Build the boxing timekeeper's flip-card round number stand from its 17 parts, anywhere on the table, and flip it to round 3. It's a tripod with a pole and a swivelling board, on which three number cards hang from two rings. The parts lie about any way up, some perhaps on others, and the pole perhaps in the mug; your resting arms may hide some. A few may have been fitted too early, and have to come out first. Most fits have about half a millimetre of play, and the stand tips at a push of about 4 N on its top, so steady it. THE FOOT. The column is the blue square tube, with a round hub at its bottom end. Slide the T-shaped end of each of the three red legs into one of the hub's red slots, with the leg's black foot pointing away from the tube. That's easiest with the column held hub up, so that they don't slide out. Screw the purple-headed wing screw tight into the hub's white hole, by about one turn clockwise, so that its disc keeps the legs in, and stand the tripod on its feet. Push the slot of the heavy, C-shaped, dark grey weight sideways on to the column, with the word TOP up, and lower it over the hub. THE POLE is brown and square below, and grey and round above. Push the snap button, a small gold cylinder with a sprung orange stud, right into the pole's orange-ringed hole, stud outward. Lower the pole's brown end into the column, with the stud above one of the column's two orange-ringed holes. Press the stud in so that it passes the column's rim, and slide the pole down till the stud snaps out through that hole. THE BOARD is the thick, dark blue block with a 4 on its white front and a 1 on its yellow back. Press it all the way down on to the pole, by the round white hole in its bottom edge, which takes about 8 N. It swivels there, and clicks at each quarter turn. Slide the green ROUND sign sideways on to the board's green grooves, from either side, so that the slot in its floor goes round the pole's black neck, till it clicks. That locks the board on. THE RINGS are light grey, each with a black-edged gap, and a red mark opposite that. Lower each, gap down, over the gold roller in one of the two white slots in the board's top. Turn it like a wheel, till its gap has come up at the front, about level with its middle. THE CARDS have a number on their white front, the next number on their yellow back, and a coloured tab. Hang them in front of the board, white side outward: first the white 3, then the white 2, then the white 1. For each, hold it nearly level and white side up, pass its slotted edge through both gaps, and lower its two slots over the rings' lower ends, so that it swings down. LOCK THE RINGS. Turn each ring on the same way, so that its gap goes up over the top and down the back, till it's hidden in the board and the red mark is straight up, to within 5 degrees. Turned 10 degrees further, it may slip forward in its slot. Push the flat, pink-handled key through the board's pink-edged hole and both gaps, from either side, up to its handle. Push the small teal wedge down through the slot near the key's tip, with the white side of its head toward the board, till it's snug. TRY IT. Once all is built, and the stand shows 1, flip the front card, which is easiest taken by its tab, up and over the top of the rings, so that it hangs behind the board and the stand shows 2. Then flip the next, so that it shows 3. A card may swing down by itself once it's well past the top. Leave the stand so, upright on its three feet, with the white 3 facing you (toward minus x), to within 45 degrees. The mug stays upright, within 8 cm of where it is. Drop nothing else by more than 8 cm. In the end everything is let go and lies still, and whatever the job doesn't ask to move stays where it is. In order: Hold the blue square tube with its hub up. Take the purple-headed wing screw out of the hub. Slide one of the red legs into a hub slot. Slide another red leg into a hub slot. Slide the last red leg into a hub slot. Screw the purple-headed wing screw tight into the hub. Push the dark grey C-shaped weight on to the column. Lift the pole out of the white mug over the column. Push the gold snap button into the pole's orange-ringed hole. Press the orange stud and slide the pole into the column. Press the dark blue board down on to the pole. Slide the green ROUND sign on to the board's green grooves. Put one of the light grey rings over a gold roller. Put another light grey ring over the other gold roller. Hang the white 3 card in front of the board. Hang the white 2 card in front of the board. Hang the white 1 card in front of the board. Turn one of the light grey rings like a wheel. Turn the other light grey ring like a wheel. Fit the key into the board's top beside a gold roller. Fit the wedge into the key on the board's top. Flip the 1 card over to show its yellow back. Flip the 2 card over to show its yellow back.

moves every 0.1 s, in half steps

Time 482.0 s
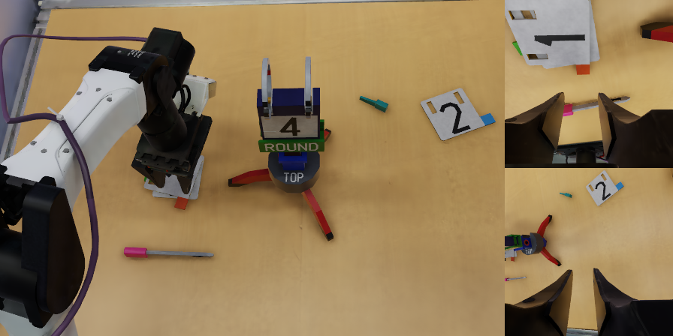C564 R568637321489564576590539479024 L449700341503600504596499472039

L496514474490500507500
L496512476490500507500
L497510480492500505500
L497506486494498504500
L497502490
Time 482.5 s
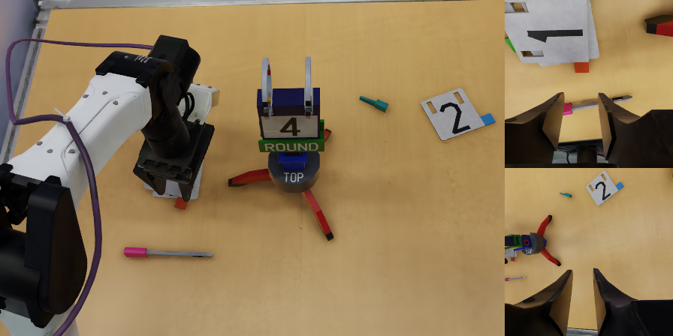C564 R568637321489564576590539479024 L449702338500600501596500471039

L498500494
hold
hold
hold
hold
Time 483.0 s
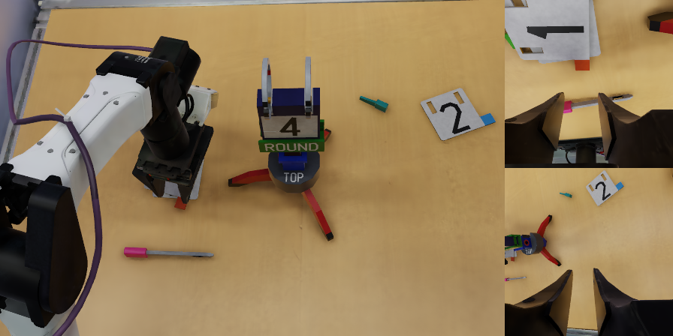C564 R568637321489564576590539479024 L449702338499600500596501472039

hold
L500516506502500498500
L501530510504500496500
L501538512506500494500
L501540514506500496500
L501532518506500496500
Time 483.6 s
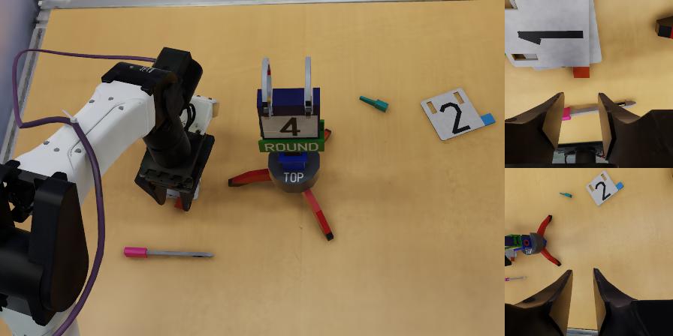C564 R568637321489564576590539479024 L449707336499600499596501472039

L501526518506500496500
L501522516506500496500
L501520510
L500518506502500498500
L498518504
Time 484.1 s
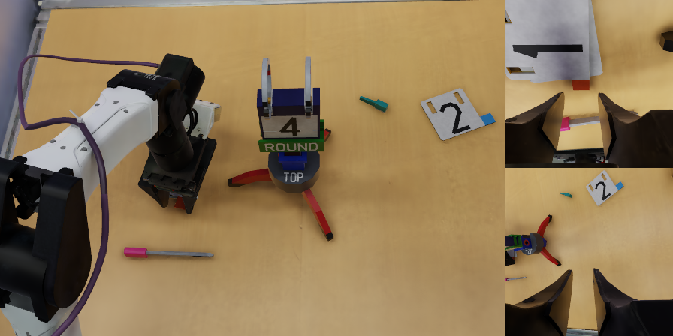C564 R568637321489564576590539479024 L449710337499600499596501472039

L498518504
L498514504
L501508508
L501504510
L499504510
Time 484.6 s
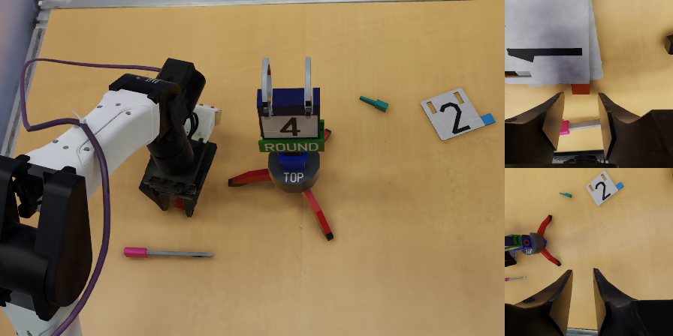C564 R568637321489564576590539479024 L449712336499600498596501472039

L499504510
L499504510
L501502508
L500502506
hold
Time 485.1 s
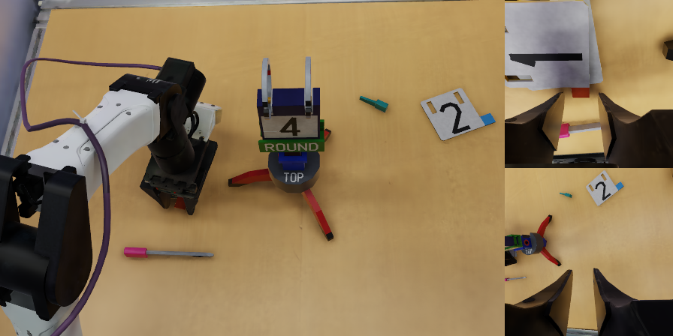C564 R568637321489564576590539479024 L449712337499600500596501472039

hold
hold
L498500498498500498467
L498500498498500500467
L498500500498500500477
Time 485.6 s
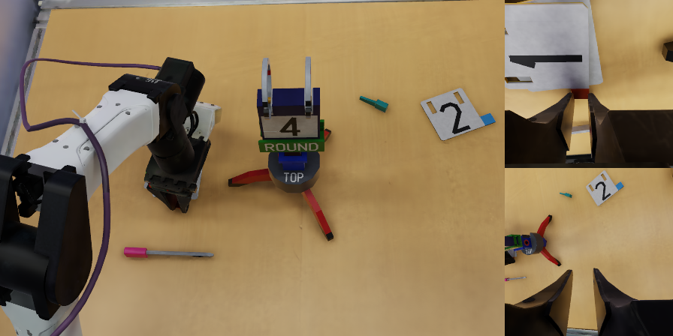C564 R568637321489564576590539479024 L449712337500600500596500472017

L498500500498500500490
L498500500498500500490
L498500502500500500490
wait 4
L493476492496506502490
L489454485492510503490
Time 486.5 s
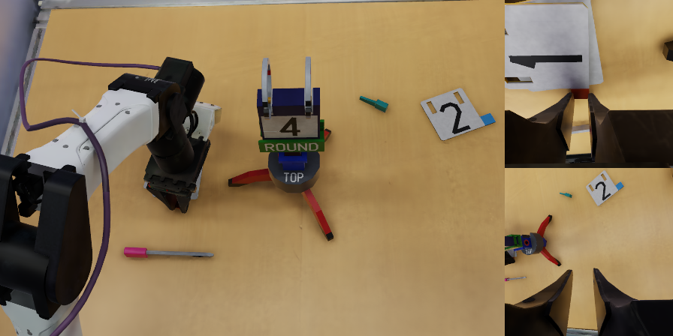C564 R568637321489564576590539479024 L448712337500600499596500472017

L459430493494526502490
L434412504500542500490
L399416521504556498490
L376420528510566495490
L366434535514570497490
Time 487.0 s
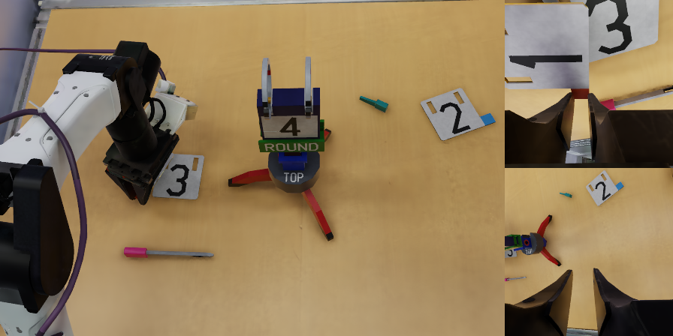C564 R568637321489564576590539479024 L431705339499600494588498452017

L364446537518572497490
L374468539518566499490
L383486542520558501490
L418508538520540501490
L448528534518526501490
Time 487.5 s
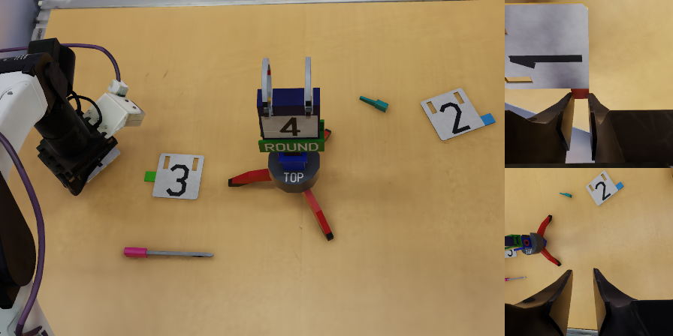C564 R568637321489564576590539479024 L408705344500600498572499431017

L483540517510516501490
L500546506504510500490
L508538497
L508528493500504500490
L508512497
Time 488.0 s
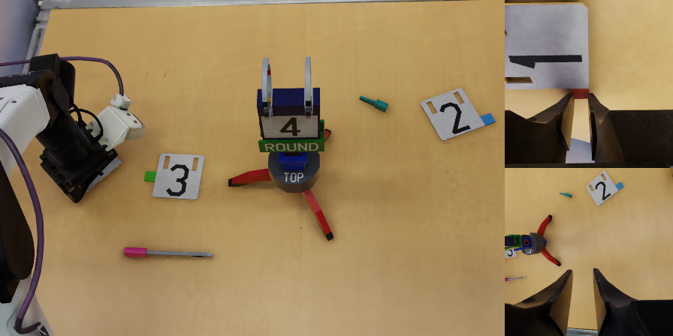C564 R568637321489564576590539479024 L405713344500600499568499427017

L508502501
L508500501
L508498499
L508498499
L508498499
L508498497
L508498497
L506498496
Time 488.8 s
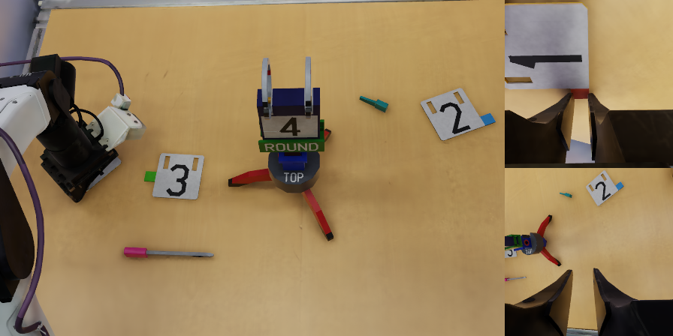C564 R568637321489564576590539479024 L405713344500600500568500427017

L504498496
L502498496
hold
hold
hold
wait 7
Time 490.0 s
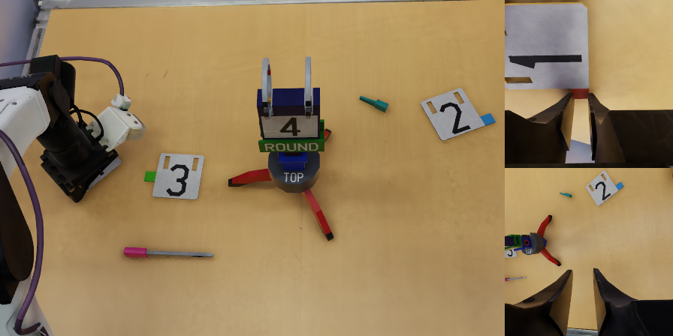C564 R568637321489564576590539479024 L405713344500600501568501427017

L502498498500500500518
L502498498500500500518
L502498498500500500516
hold
hold
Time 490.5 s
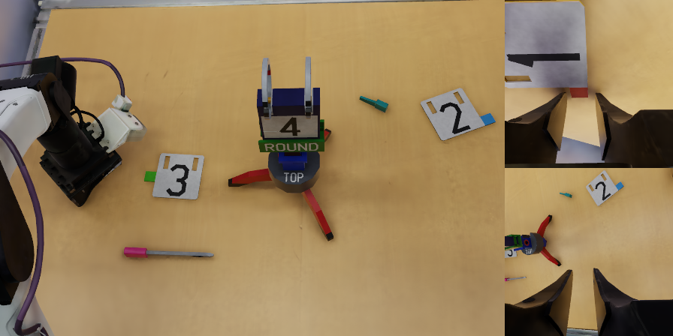C564 R568637321489564576590539479024 L405713344499600500568501426033

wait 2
L502478494496498498500
L503458486492498499500
L506434498500492500540
L508414524514486503540
L537398542546464505539
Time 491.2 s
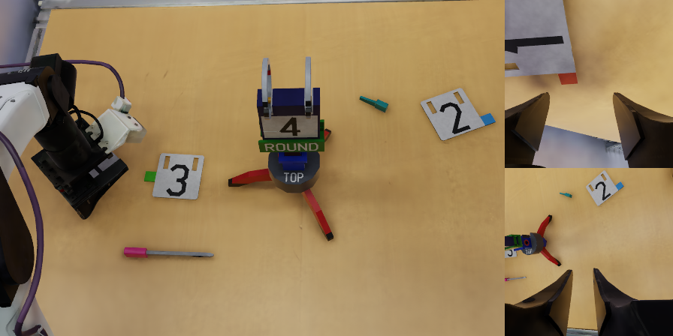C564 R568637321489564576590539479024 L407708341500600496570497428074

L563390546571444505513
L594400534586430496508
L610416531593424486500
L613442534594422470500
L611456539593422458500
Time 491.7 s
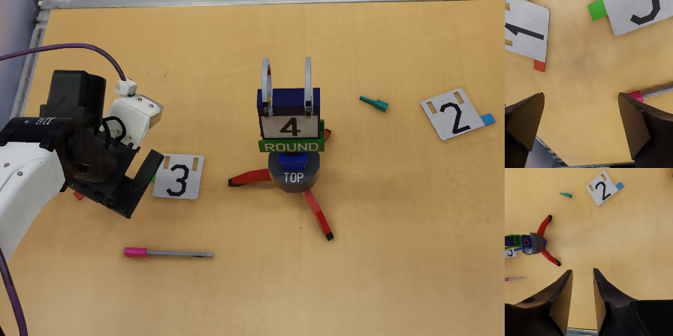C564 R568637321489564576590539479024 L428695336501593536589516457083

L605468545587430448500
L604470549584438442500
L582482559571454449500
L564494560557466458500
L532504562538476473500
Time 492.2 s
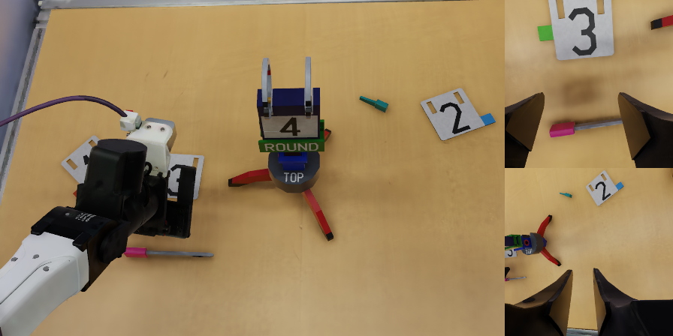C564 R568637321489564576590539479024 L444701332510578562598502482083

L510512557525482486500
L504502554518486495500
L499494546516490497500
L497482542516490497500
L499478540518490497500
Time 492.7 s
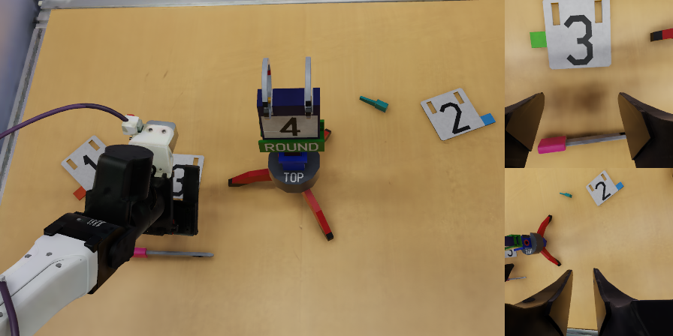C564 R568637321489564576590539479024 L445704334510576564599499485083

L497478538516492497500
L497480538516492499500
L496482534514492499500
L500484528512494499500
L499486520508496499500
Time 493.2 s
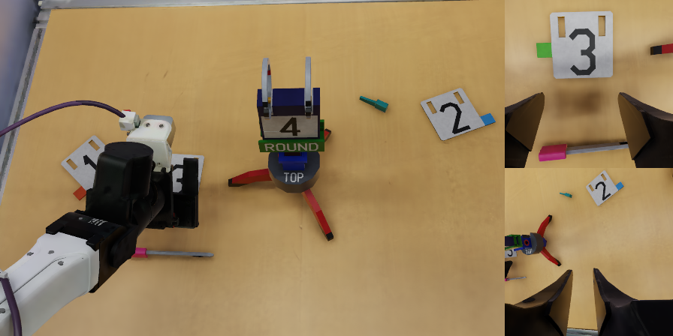C564 R568637321489564576590539479024 L445703337509572568599499488083

L501488514
L503492510
L502494506
L502494506
L502492504
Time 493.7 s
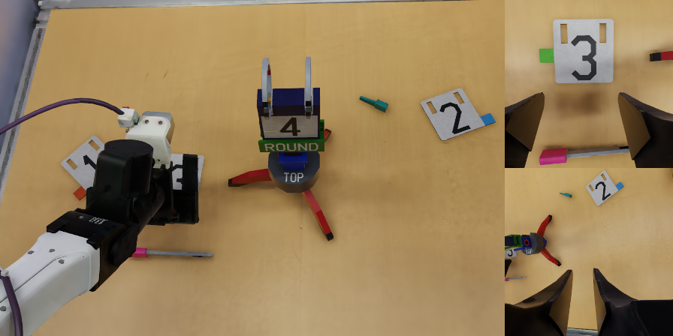C564 R568637321489564576590539479024 L445702339508571570599499489083

L502494502
hold
L500502496
L500502496
L500502496
L500502496
L500502496
L500502496
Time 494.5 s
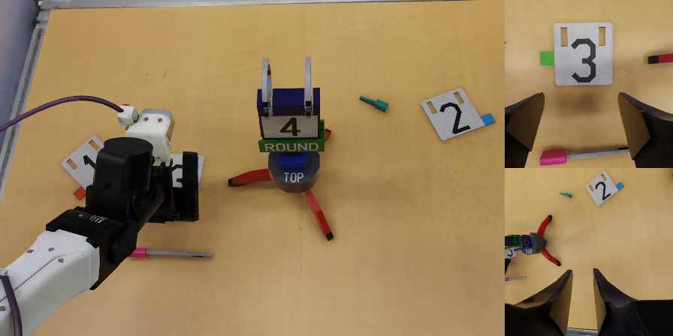C564 R568637321489564576590539479024 L445702339508571570599499489083

hold
hold
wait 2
L505512516502502498500
L508520528
L508524534
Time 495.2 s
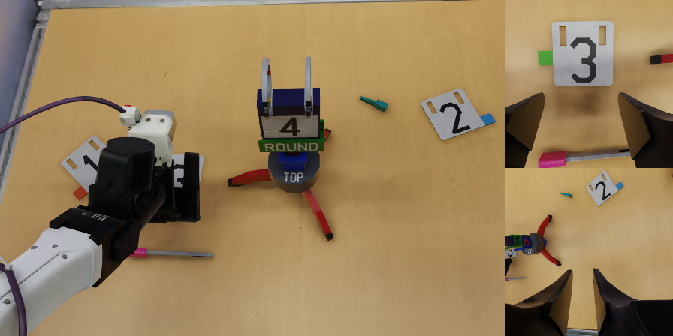C564 R568637321489564576590539479024 L445704340508572569599500489083

L508524536
L506516534508502497500
L504512532510500497500
L502508526508500497500
L497508520
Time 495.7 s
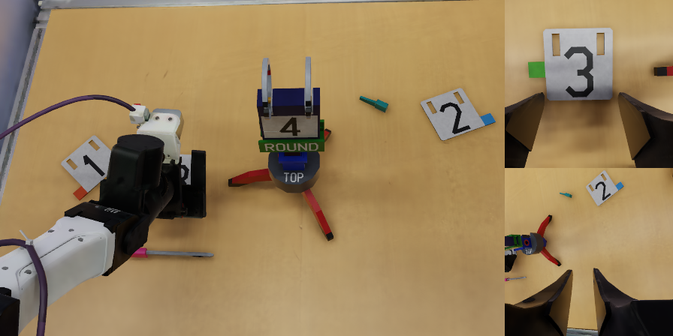C564 R568637321489564576590539479024 L447708343509572569599499489083

L497512516504500500500
L495516514
L495520510500500502500
L495518508
L494512506
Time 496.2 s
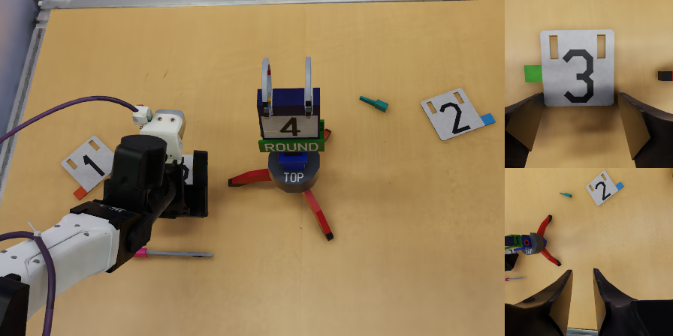C564 R568637321489564576590539479024 L447711344508572568599499489083

L495508508
L492508507
L492508505
L492508505
L492508505
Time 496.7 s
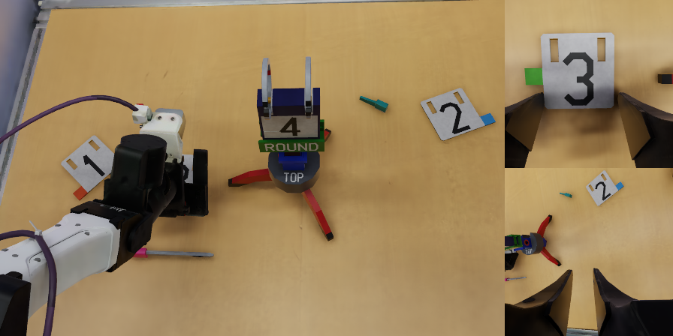C564 R568637321489564576590539479024 L447711345508572569599499489083

L494508502
L496508498
L498508496
L497508492
L497508492
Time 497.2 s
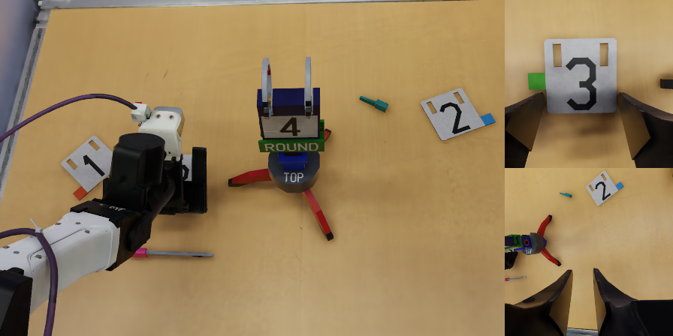C564 R568637321489564576590539479024 L446711346508571570599500489083

L497508492
L497508492
L497508492496500500478
L497506492496500500478
L497506492496500500484
L497508492496500500487
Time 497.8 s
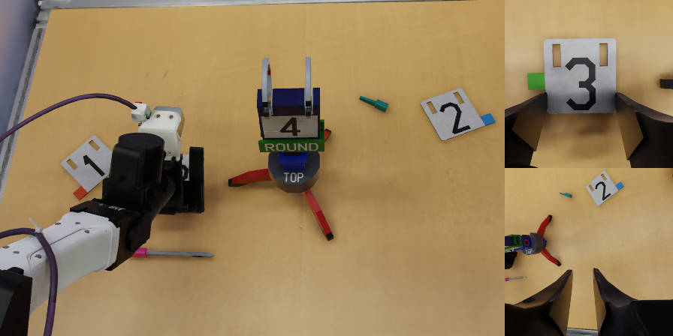C564 R568637321489564576590539479024 L446711346509571570599499488075

L497508492496500500487
L497508492496500500487
L499506492
L499506492
L497506492
L497506492
L499506492
L499506492
L499506492
L499506492
L499506492
L497506492
L499506492
L499506492
L500506494
L495494482490500503490
L490482471484498505490
L495452460482496505490
L501426460482494505490
L519388459488492503490
L538354467498488500490
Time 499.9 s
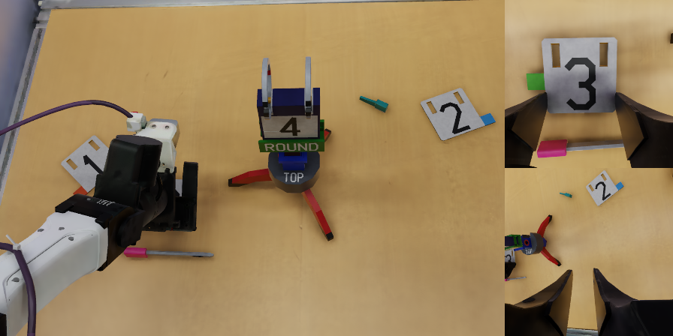C564 R568637321489564576590539479024 L444707333504583555599501490076

L542364495512490497490
L550356497518488497490
L551360488518484497490
L566346475518484499490
L558362496524486494490
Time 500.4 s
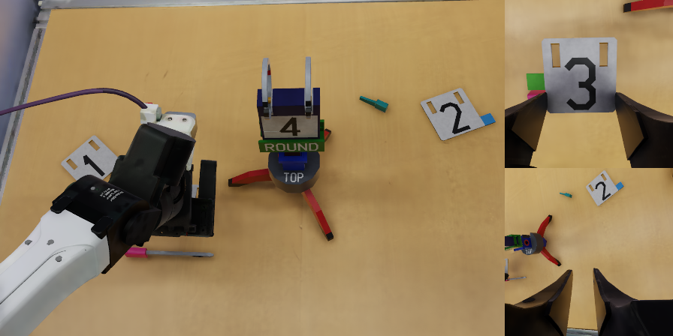C564 R568637321489564576590539479024 L453692325501586551600504491076

L555360490526484494490
L555366480524482496490
L570350471526482496490
L565372488528488492490
L561380486526484494490
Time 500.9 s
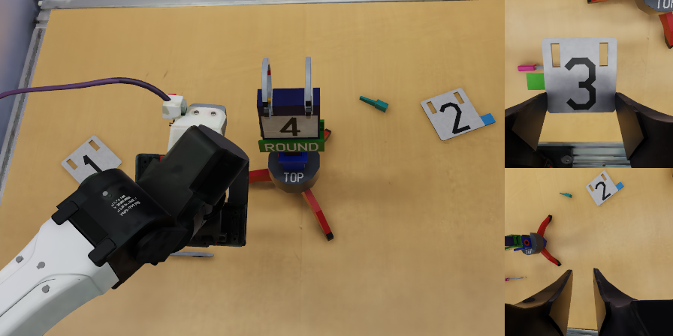C564 R568637321489564576590539479024 L465671315500584554600505493076

L561388480522482497490
L582368474526486496490
L602354469530492492490
L603356483531492490490
L606362499531494488490
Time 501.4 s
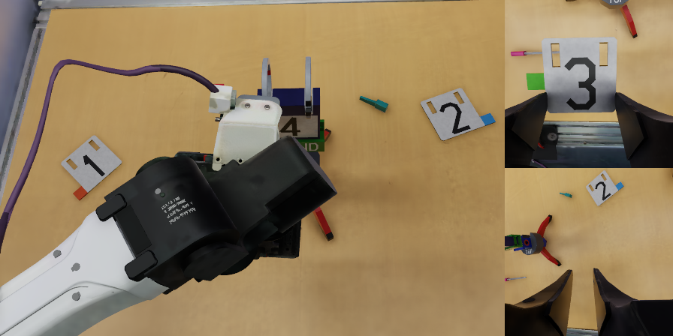C564 R568637321489564576590539479024 L483652307498582558599507493076

L582394525527496488490
L555422540525496486490
L529442546521496487490
L523442549523496484490
L527440550523498482490
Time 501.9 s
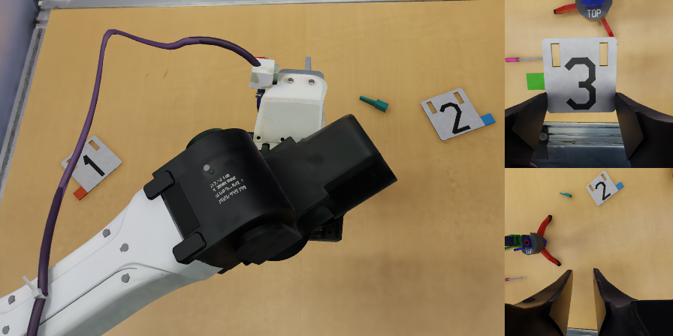C564 R568637321489564576590539479024 L491646310498580560600507493076

L527446542523500482490
L525450540521500485490
L523452541521498483490
L523450545521498483490
L523452545521496481490
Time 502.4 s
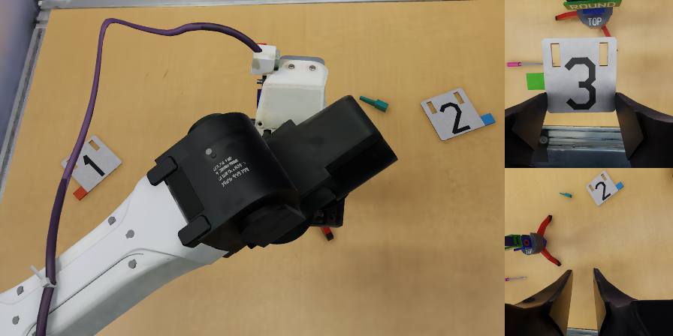C564 R568637321489564576590539479024 L491646313497579561600508494076

L525450544523498480490
L527452538521498481490
L528450532521500481490
L530450530521500479490
L528452526521500481490
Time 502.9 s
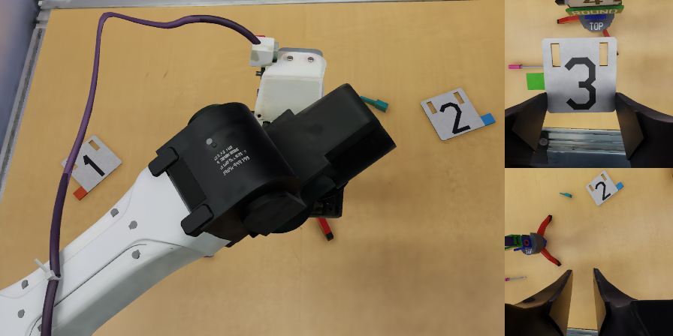C564 R568637321489564576590539479024 L491646315497579561600508495076

L528452526521500481490
L528452526521500481490
L526454524521500481490
L519466521517500487490
L513480515511500491490
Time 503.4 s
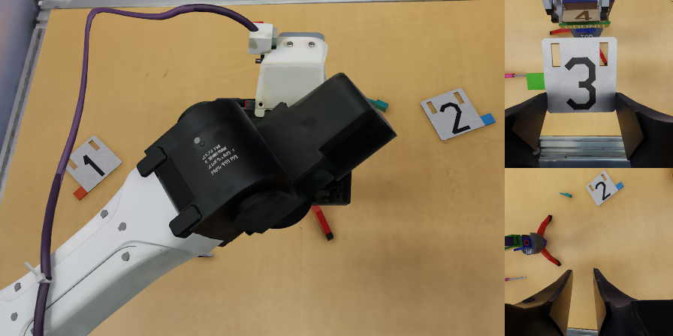C564 R568637321489564576590539479024 L494641318502575566600502495076

L507484508508500495490
L502488502
L500492498
L498498496
L498500496
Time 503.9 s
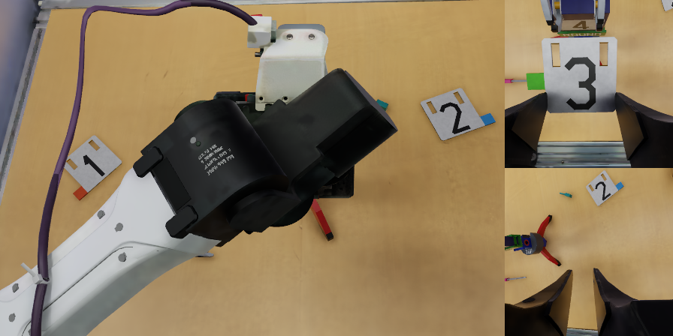C564 R568637321489564576590539479024 L495640319503573568600500496076

L498500496
L498500496
L498500496
L496500496
L496500496
L496500498
L496502496
L498500496
R458492507504498524500 L498500496
R419484514505494550500 L496502498
R371484515503488576500 L498500498
R338486511498480592500
R326488506491476597500
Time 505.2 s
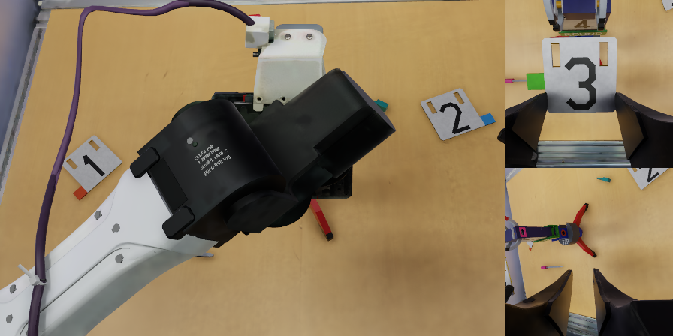C564 R551639323466559573575564482024 L494639319503573568600500496076

R326486504484474595500
R344486503480474584500
R362494503475474572500
R396504505475480550500
R424514501478484534500
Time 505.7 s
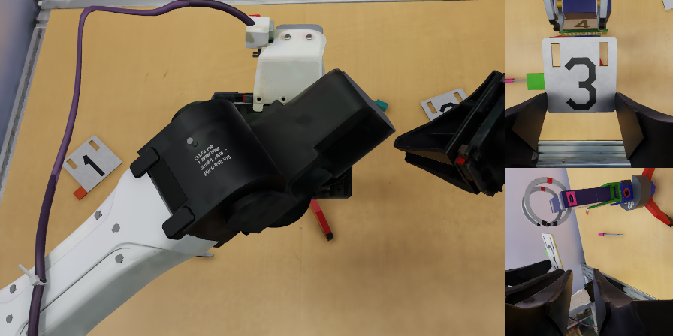C564 R526641323435548558545587479024 L494639319503573568600500496076

R454506499487490519500
R476502498495494512500
R486500497499496508500
R490502499498496506500
R492502497498496504500
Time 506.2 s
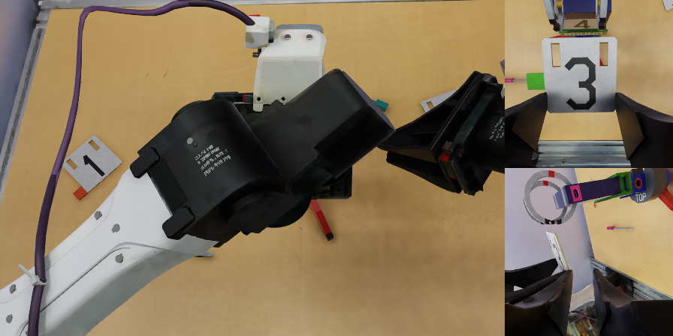C564 R522641323431546555541588477024 L494639319503573568600500496076

R492502497
R494504496
R496504496
R498504498
hold
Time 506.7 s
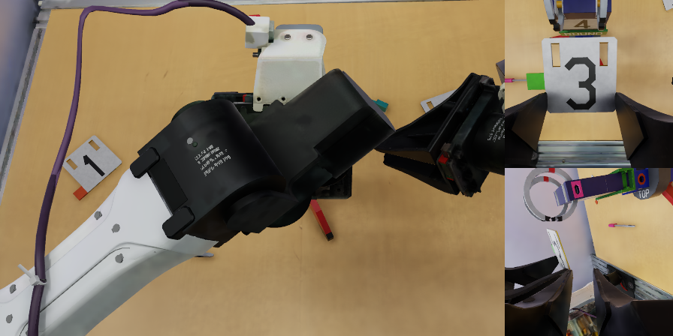C564 R521641323429546554540589477024 L494639319503573568600500496076

hold
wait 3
L498504500492500499490
L496506500482500499490
L498502506484500499490
L501504516488498499490
